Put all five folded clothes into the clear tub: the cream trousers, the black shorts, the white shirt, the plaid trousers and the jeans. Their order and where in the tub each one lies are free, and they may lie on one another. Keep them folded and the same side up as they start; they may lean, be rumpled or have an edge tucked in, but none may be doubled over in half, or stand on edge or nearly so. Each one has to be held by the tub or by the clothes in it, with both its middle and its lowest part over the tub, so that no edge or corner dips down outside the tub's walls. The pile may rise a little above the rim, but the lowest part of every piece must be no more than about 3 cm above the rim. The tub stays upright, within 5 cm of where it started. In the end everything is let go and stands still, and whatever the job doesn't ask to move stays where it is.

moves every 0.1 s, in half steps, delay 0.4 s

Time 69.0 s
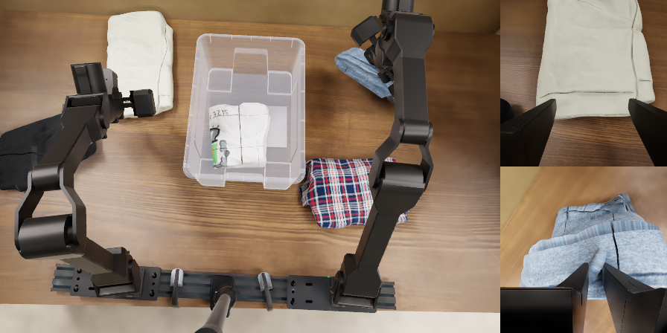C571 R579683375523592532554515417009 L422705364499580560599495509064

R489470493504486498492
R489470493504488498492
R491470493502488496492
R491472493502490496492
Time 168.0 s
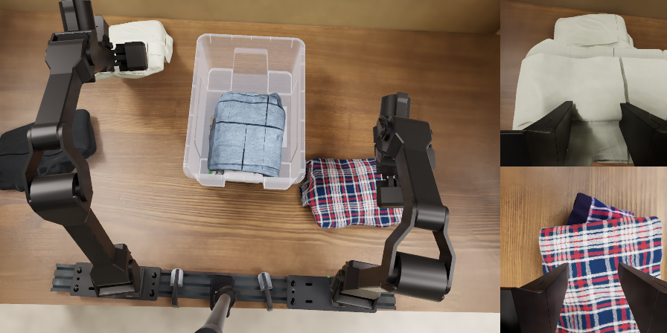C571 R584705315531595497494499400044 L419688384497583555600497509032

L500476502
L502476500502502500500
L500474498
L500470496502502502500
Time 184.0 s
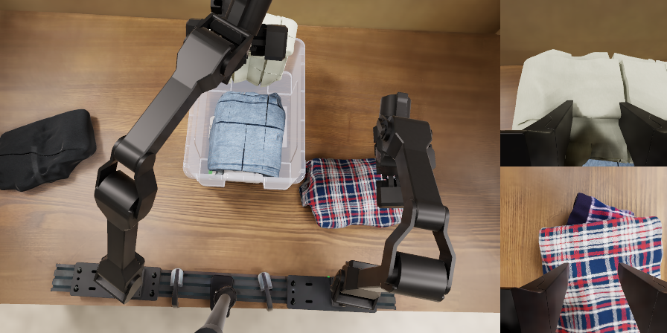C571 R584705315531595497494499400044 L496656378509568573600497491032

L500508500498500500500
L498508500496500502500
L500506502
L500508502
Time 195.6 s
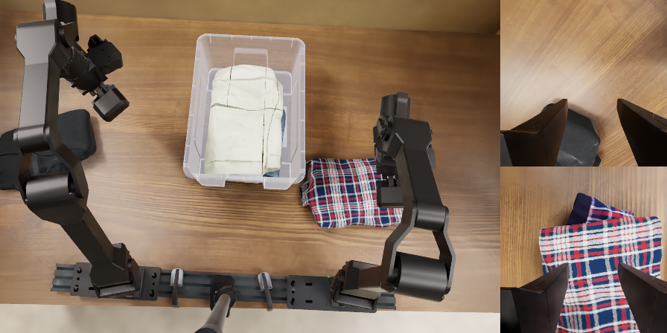C571 R584705315531595497494499400044 L417687358507599514566506425044

L429502483506518498500
L435502482506516498500
L441504484506514498500
L449502481506512498500
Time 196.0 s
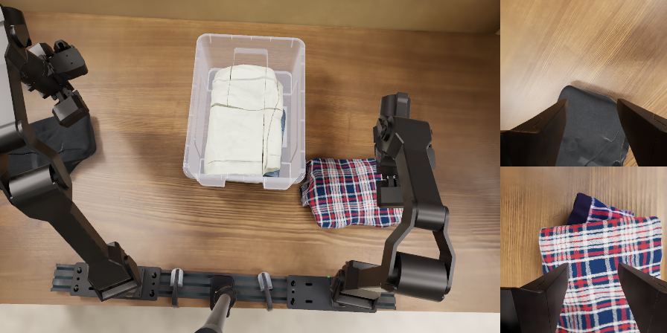C571 R584705315531595497494499400044 L400687356512598515555506417044

L457502483506512498500
L463502486506510500500
L471500490504506500500
L479500491502504500500
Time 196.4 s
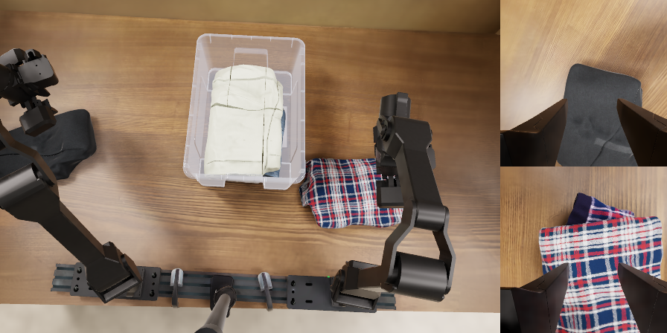C571 R584705315531595497494499400044 L387688352516597518547508412044

L488500495
L496500496
L500500500
hold
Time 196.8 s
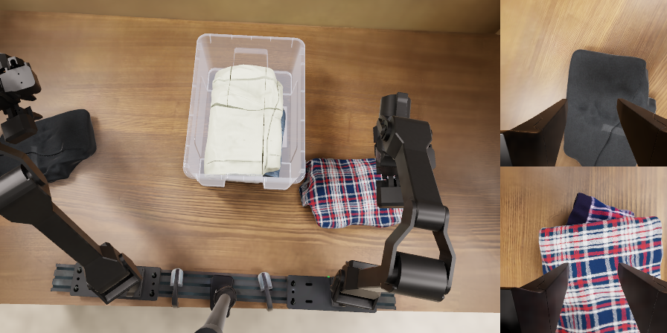C571 R584705315531595497494499400044 L380688350518596520542511410044

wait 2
R508508501498500500506
R518514501500500500506
R524518500
R524520500500498500500
R522520501
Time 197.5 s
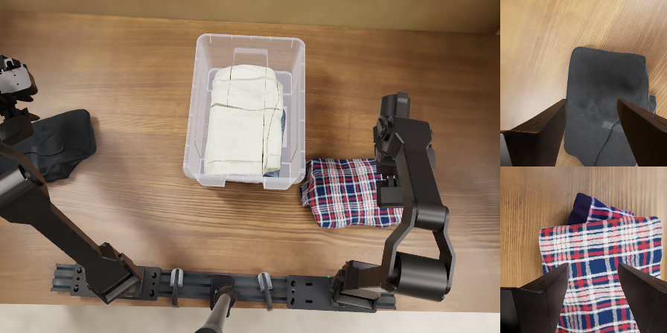C571 R584705315531595497493499400045 L379688349518596520541511410044

R520518501498498500500
R520518501
R520520501
R520522501500498500500
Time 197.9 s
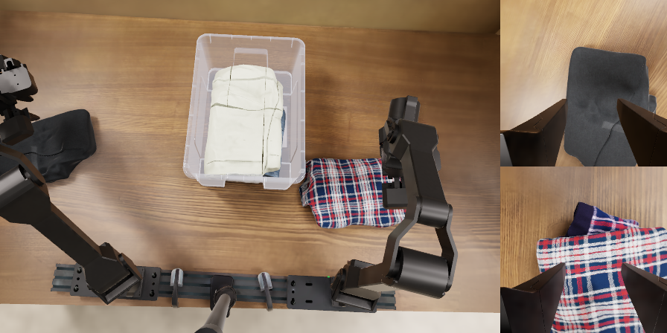C571 R589709315531595497494499400050 L379688349518596520541511410044

R518522501
R516520501
R512514499
R506516500
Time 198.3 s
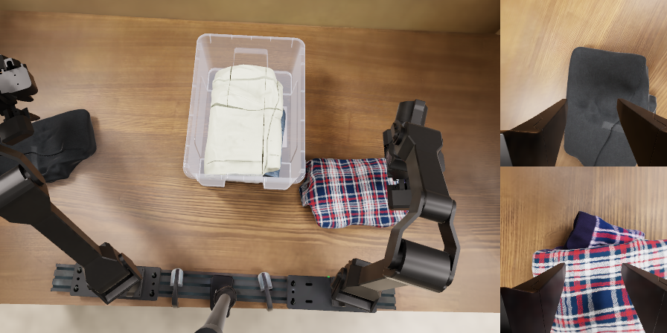C571 R593712315531595497495498400050 L379688349518596520541511410044

R502518500
R500520500
R500516500
R500514500
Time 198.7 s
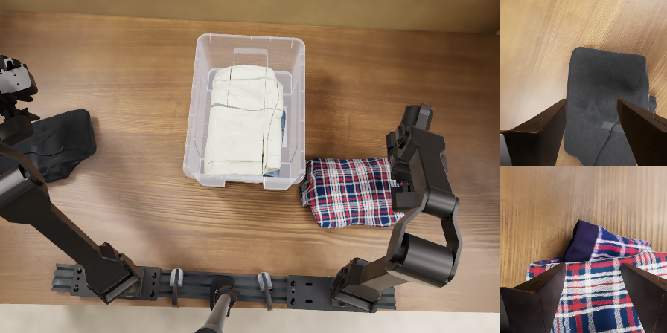C571 R596716315531595497495498400050 L379688349518596520541511410044

R500514500
R500512498
R498514498
R498516498
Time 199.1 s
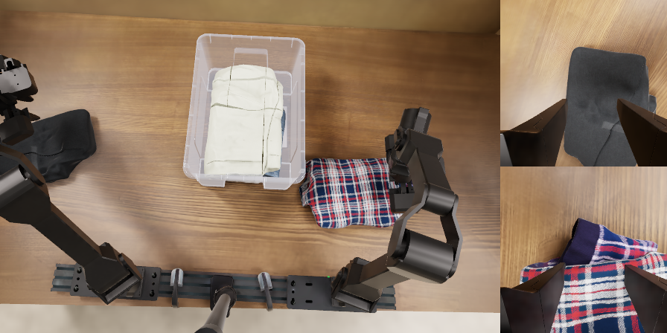C571 R596719315531595498495499400050 L379688349518596520541511410044

R498514498
R498514496
R498516496
R496518496
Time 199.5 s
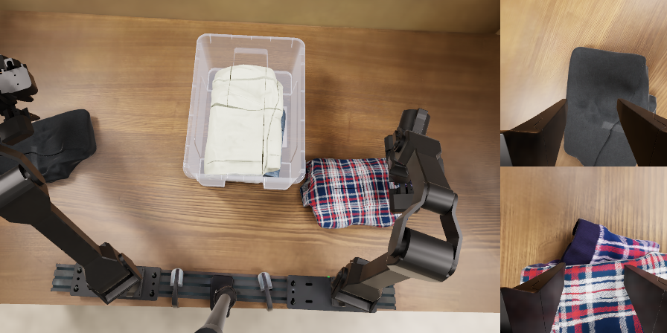C571 R596720315532595498496499400049 L379688349518596520541511410044

R498518494
R498516494
R498516494
R496514494498498502494
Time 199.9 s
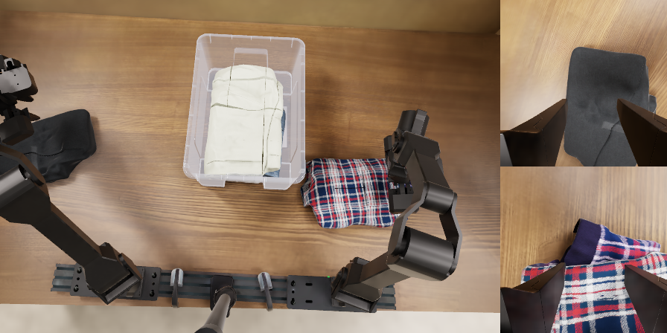C571 R597721316533595499496500400049 L379688349518596520541511410044

R498512496498498502494
R494508498498500502492
R494508496
R496506498
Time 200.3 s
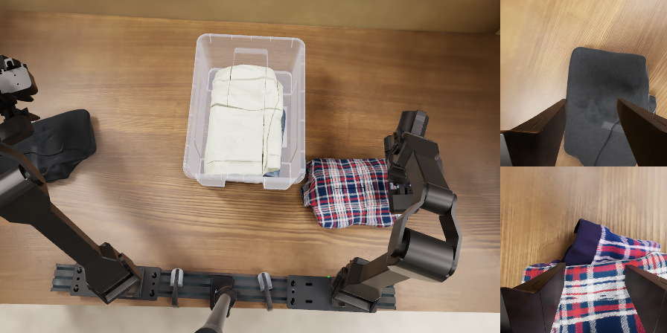C571 R597721316533594500496501400049 L379688349518596520541511410044

R488508501
R492508495
R494508496
R494514496
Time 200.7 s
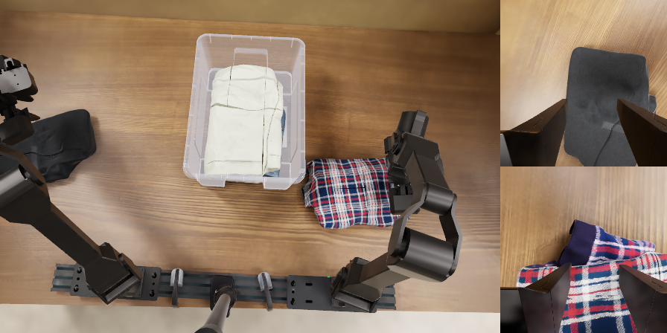C571 R597721315534594498497499400039 L379688349518596520541511410044

R494518496
R494520494
R494518496
R494516494
R494512496
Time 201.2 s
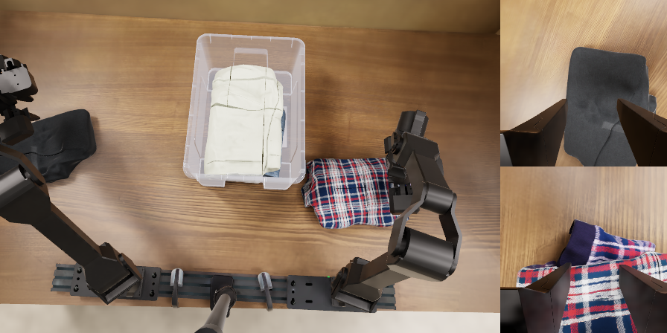C571 R597721315534594498496499400040 L379688349518596520541511410044

R494510496
R494510496
R494510496
R494510496
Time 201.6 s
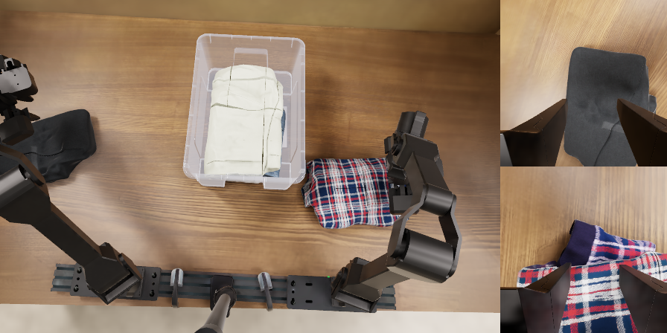C571 R597721315535594499496501400040 L379688349518596520541511410044

R494510496
R494512496
R494510498
R494510496
R494510496
R494512496
R494512496
R494512496
R494510496
R494514496
R494518496
R494520496
R494522496
R494522496498498504494
R494520496498498504494
R494520496498500504487
R494520500498500504487
R494520498498500504487
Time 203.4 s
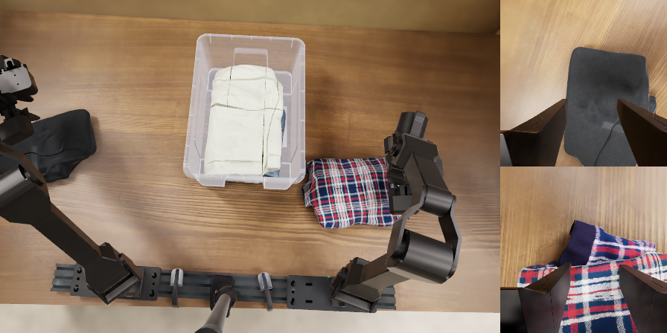C571 R597721315535594500496501400039 L379688349518596520541511410044

R494520498498500504488
R484526501499500508494
R490514497498500504491
R482520495499502510494
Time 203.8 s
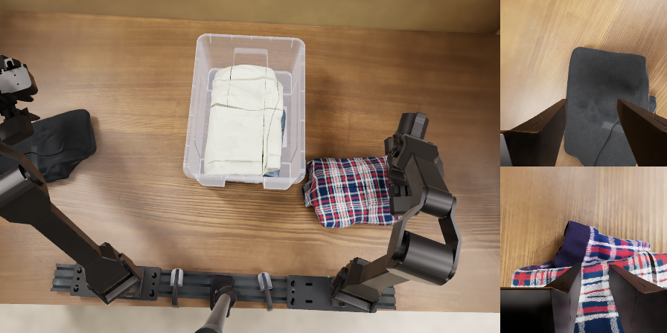C571 R597721315535593499496501400021 L379688349518596520541511410044

R487512493496500506495
R480512493499502510492
R485510491496502506495
R489512491496500504495
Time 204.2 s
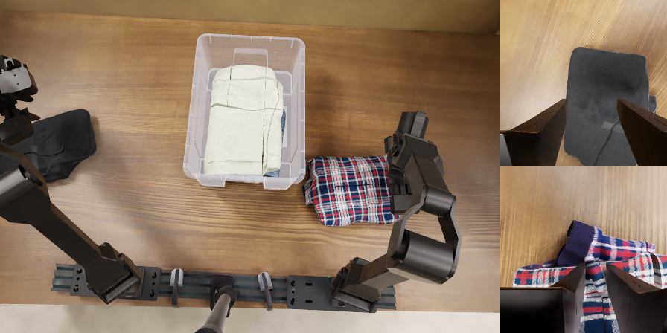C571 R598721316536593500497501400014 L379688349518596520541511410044

R489512493496500504495
R492512495496500506490
R491514493496498506490
R489512493
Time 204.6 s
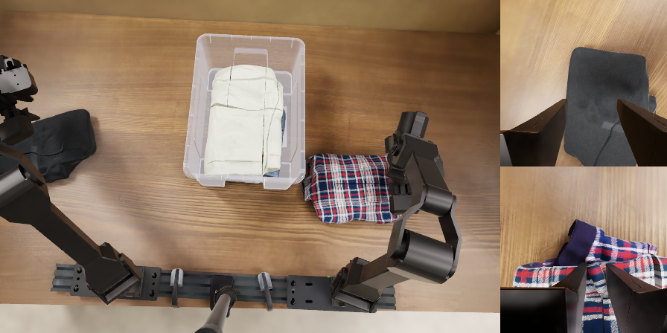C571 R598721316536593500496502400013 L379688349518596520541511410044

R489512493
R489512493
R491514493
R491514493
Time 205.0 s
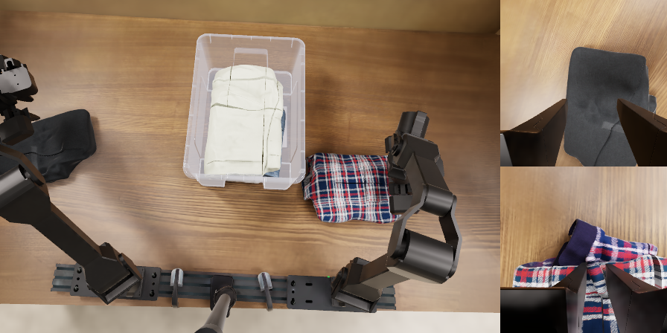C571 R597721316535594500496502400013 L379688349518596520541511410044

R491512493
R489512493
R489512493
R492512495496500504523
R491514493496500504523
R491512493496500504520
R491512491
R493512490
R493514490
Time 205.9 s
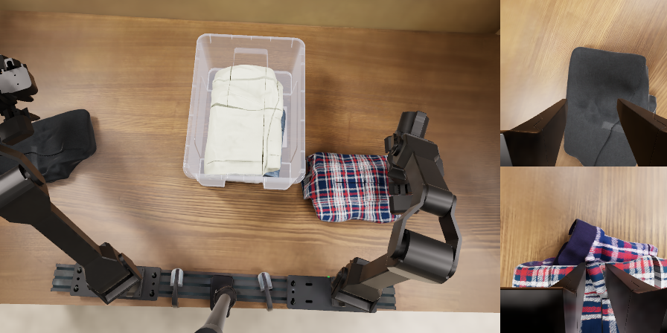C571 R597721316535594501496502400024 L379688349518596520541511410044

R493512490
R493500488496500504508
R493488490496500502508
R491482493496500502506
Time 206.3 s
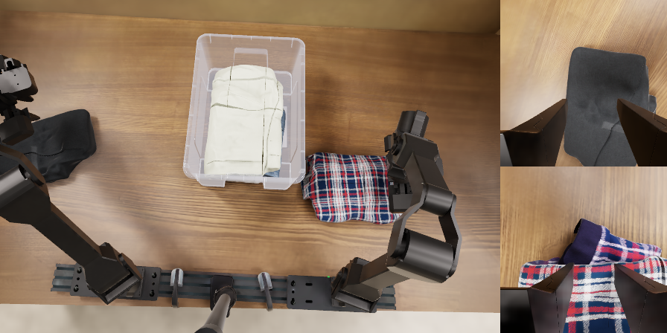C571 R597721316534594501496502400034 L379688349518596520541511410044

R496482496
R498476504500500502505
R501474510500500500505
R501470514
R499472512
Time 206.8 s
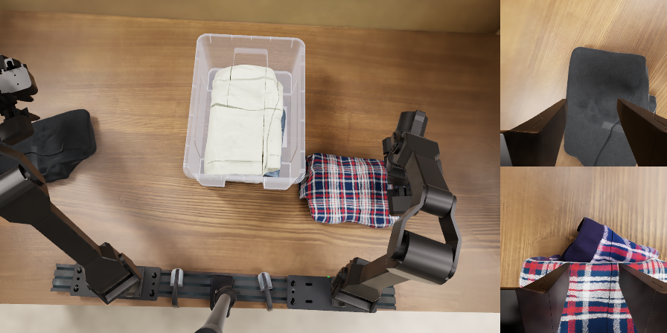C571 R595719314531595497496498400041 L379688349518596520541511410044

R501484508
R500496502
hold
hold
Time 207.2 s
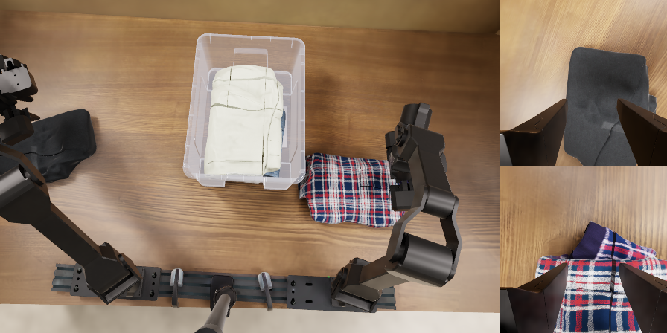C571 R595714316531595497496498400046 L379688349518596520541511410044

hold
hold
hold
R500510500500502502500
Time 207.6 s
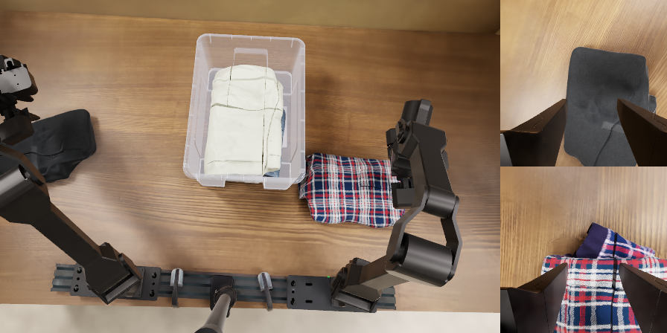C571 R595713316531595497496498400046 L379688349518596520541511410044

R498520500500504504500
R498524496498504506500
R498522496496504506500
R498520498496504504500
R500514498
R500512500
R498514500
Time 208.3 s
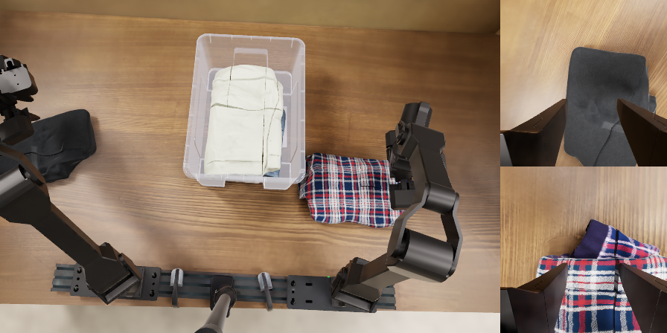C571 R595716316529596496494497400046 L379688349518596520541511410044

R498516498
R500514498
R500512500
R498512498
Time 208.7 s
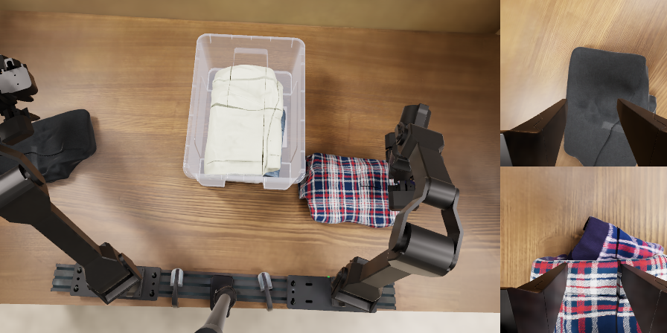C571 R595719316528596494492496400046 L379688349518596520541511410044

R498510498
R500512498
R500512498
R498510498
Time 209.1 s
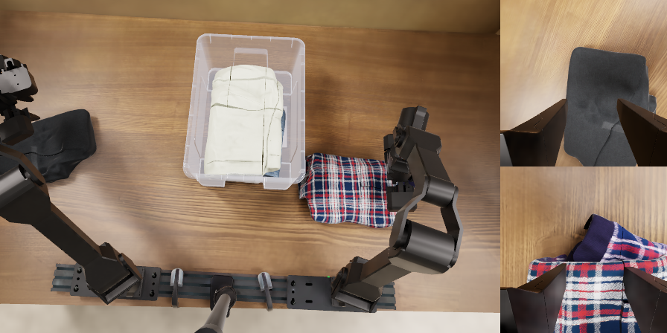C571 R595721316528596495492497400046 L379688349518596520541511410044

R498508498
R498508498
R500506496498500502494
R500504498498500502494
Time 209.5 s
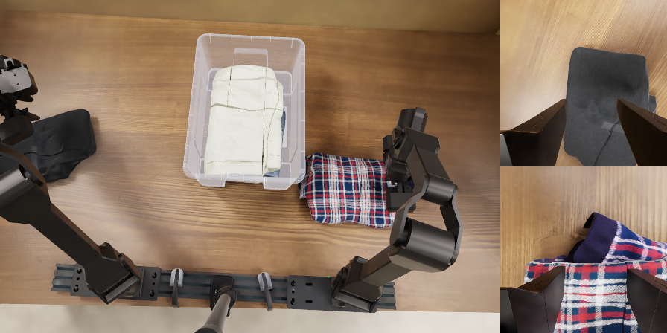C571 R595723316528596495492497400046 L379688349518596520541511410043

R498504498
R498504498
R500504500
R500504500
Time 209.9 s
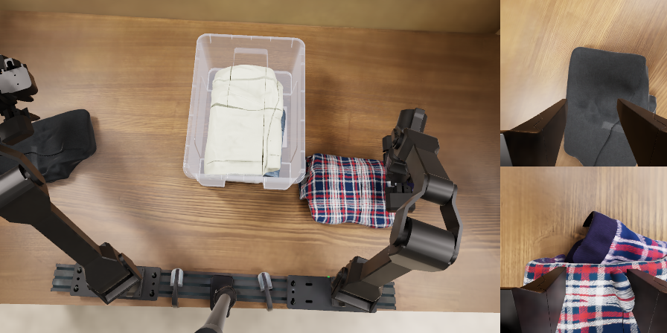C571 R595723316527596495492497400042 L379688349518596520541511410043

R498508498
R498512498
R498512498
R498514496
R498518494
R498516494
R498514496
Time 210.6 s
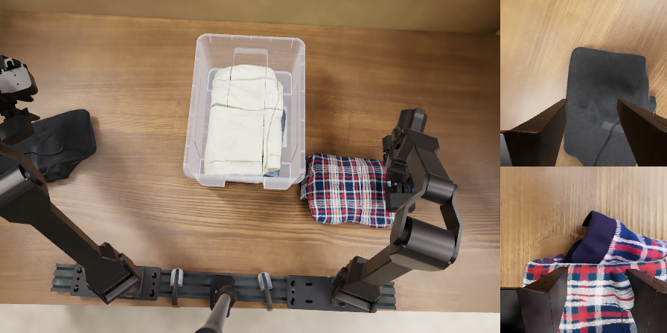C571 R595724316528596495492497400041 L379688349518596520541511410043

R498510496
R498510496
R498510496
R498510496
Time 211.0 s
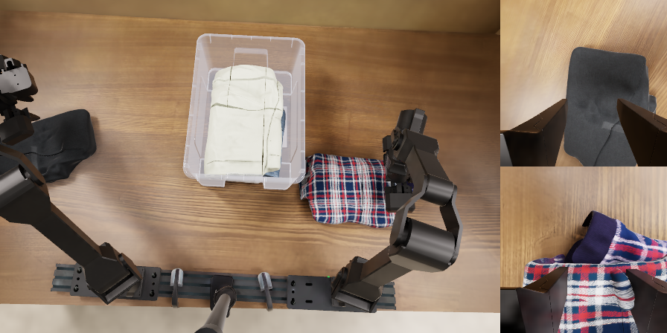C571 R595724316528596496492498400041 L379688349518596520541511410043

R498508496
R498508496
R498510496
R500510496
R498508496
R498510494
R498510496
R498510494
R498510494
R498508496
R498510494
R496510496
R498510494
R498510496
R498514496
R498516498
R498518498
R498518498
R498520498
R496522498
R498522496
R498522496
R498516498
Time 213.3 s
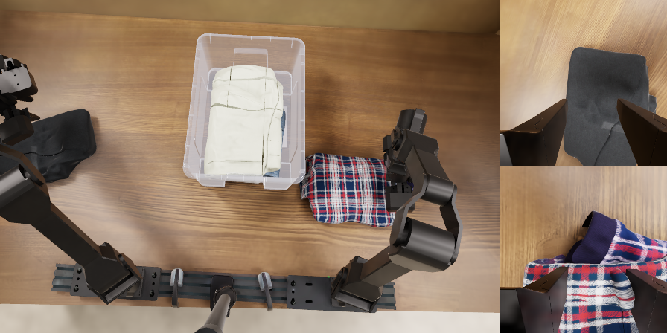C571 R596724317529595497492499400041 L379688349518596520541511410043

R498514496
R498512498498500502494
R496514496498500502494
R498514496498500502487
R492518497498500504487
R493514492498502504487
R487514493498502504487
R491510491496500504494
R487510491496502506494
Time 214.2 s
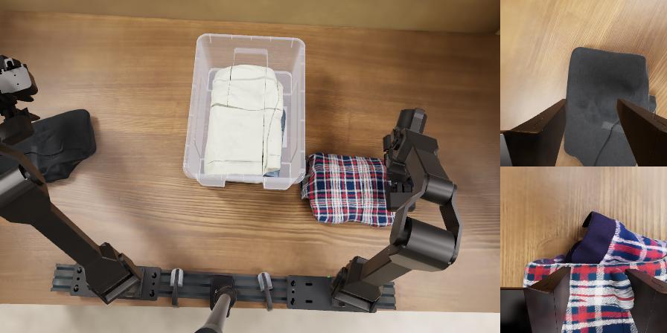C571 R596724317530595496492499400035 L379688349518596520541511410043

R491508491496500502494
R491510493496500502504
R493512492
R493510492
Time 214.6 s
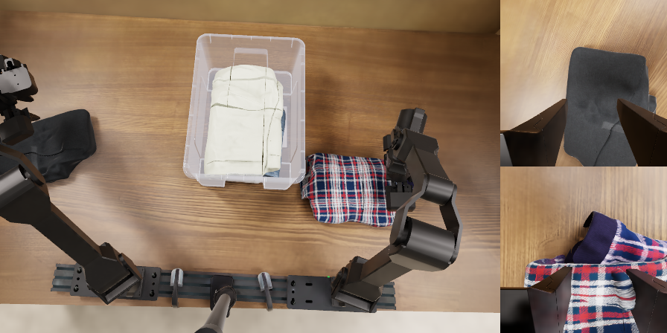C571 R596724317530595497492499400034 L379688349518596520541511410043

R493510492
R493510492
R493510490
R493512492
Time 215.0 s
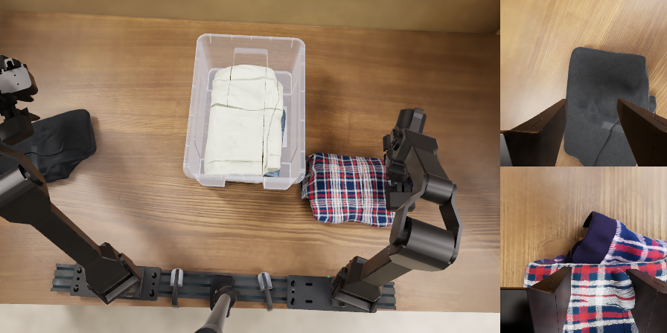C571 R596724317530595496492499400035 L379688349518596520541511410043

R493512492
R493510492
R493510492
R493512490
R493510492
R493498492
R493488490
R494488494
R494480498
R496474500
R494470502
R498482500
R496480500
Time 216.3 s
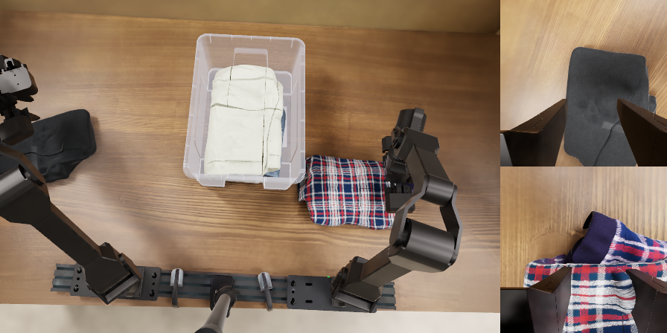C571 R594722315527596494492496400035 L379688349518596520541511410043

R494476500
R494470500
R494472500
R494476500
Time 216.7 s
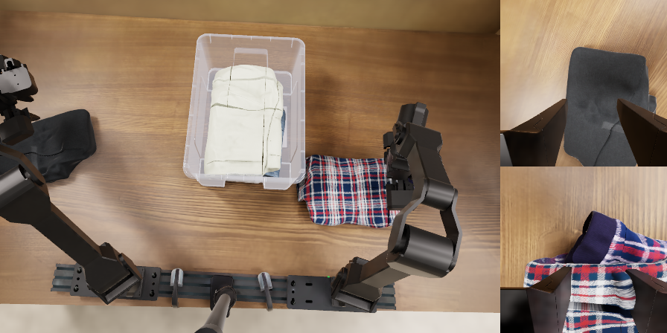C571 R593718316527596494492496400035 L379688349518596520541511410043

R498488500
hold
hold
hold
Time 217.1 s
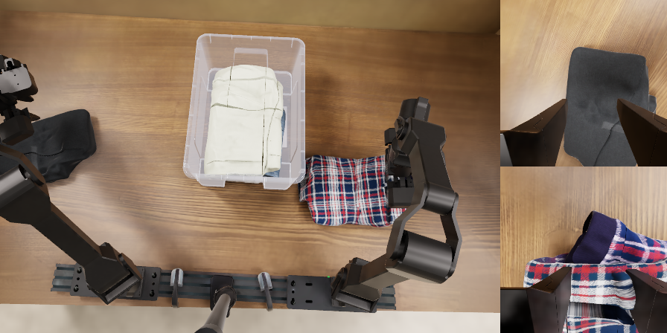C571 R592712316527596494492496400035 L379688349518596520541511410043

hold
R498494506500496500500
R495476520504488500500
R492454537508478497500
R488430553510468495500
R482406561512460493500
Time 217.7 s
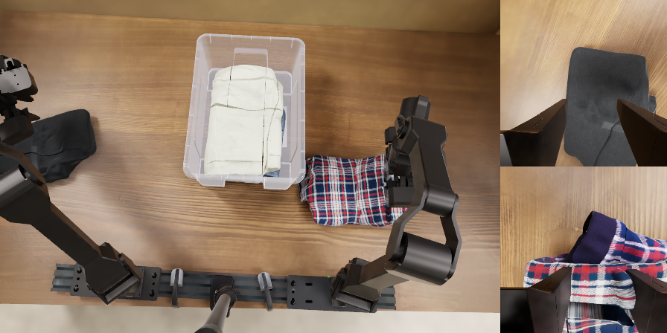C571 R592711316527596494492496400035 L379688349518596520541511410043

R474386566513452491500
R464370563515446489500
R453358553517444487500
R449348542519442483500
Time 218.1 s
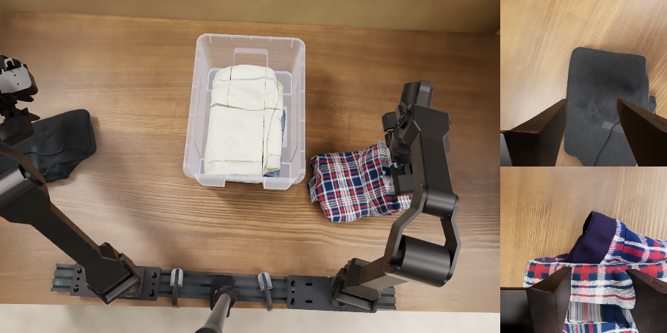C571 R590698326530595506513502401035 L379688349518596520541511410043

R444346526519440481500
R443348510521442481500
R441354494521444479500
R445366482519448479500
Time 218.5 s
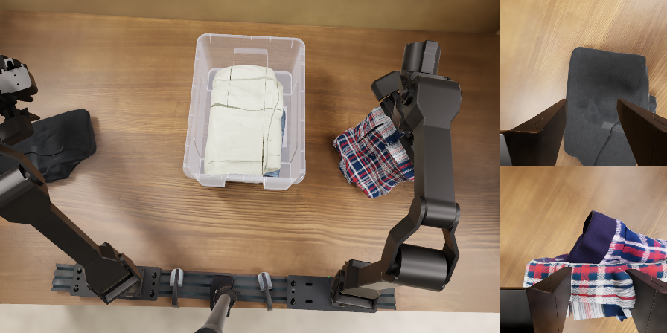C571 R583675337531592526545510411035 L379688349518596520541511410043

R452382471517454479500
R460400467517460481500
R468420466515468483500
R476442474511478487500
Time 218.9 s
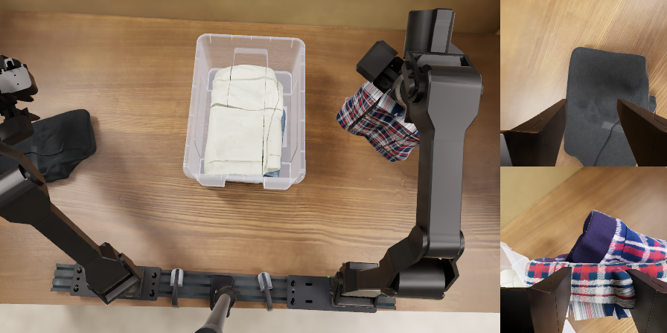C571 R572645339527582550578512438035 L379688349518596520541511410043

R487468483506486494500
R495488492502494498500
hold
hold
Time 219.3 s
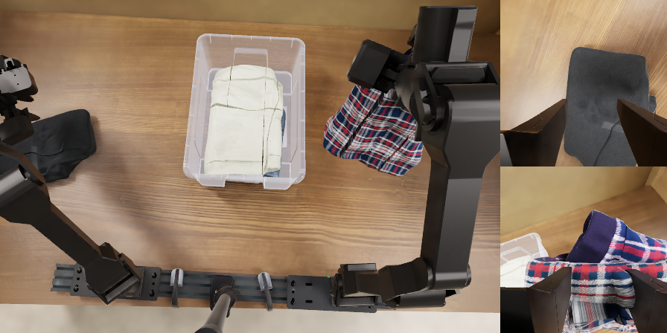C571 R564626333521573565592507462035 L379688349518596520541511410043

hold
hold
hold
hold
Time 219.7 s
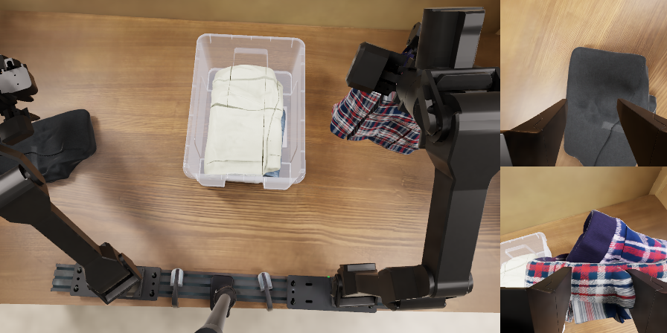C571 R563623332519571567594506466035 L379688349518596520541511410043

hold
hold
hold
hold
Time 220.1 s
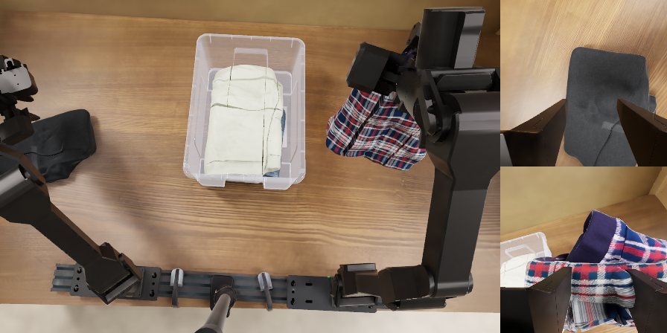C571 R563623332519571567594506466035 L379688349518596520541511410043

hold
hold
hold
hold
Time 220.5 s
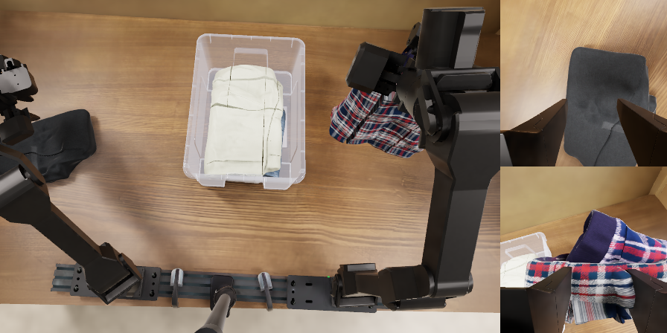C571 R563623332519571567594506466035 L379688349518596520541511410043

hold
hold
hold
hold
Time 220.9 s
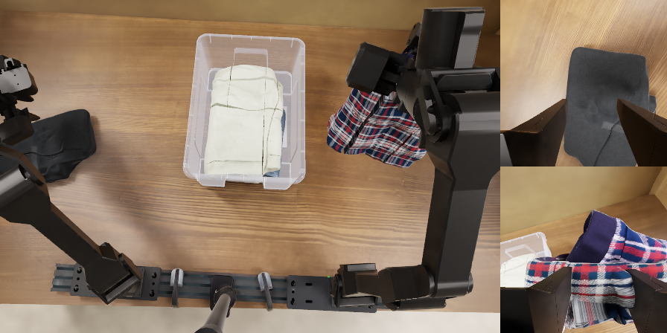C571 R563623332519571567594506466035 L379688349518596520541511410043

hold
hold
hold
hold
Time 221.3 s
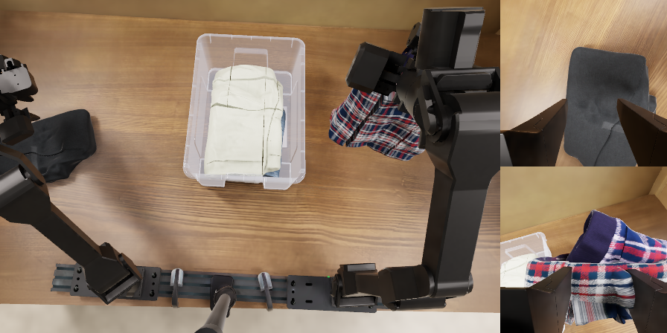C571 R563623332519571567594506466035 L379688349518596520541511410043

hold
hold
hold
hold
